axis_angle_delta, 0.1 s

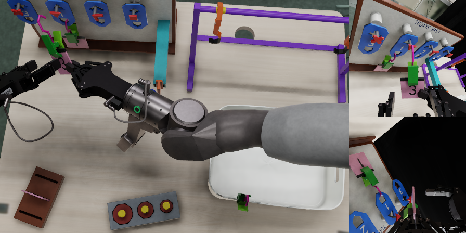R 439 230 202, 45 88 -13, -77 46 44, 2. L 425 279 229, 74 -47 -48, -15 -82 56, 63. Camera 124 9 975, 28 2 -96, 7 -100 0

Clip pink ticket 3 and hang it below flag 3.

right position: -0.1 0.0 0.0; rotation: -0.75 0.60 0.28 0.1; gripper: 0.0
left position: 0.0 -0.1 0.2; rotation: -0.11 -0.95 0.28 0.2; gripper: 6.3
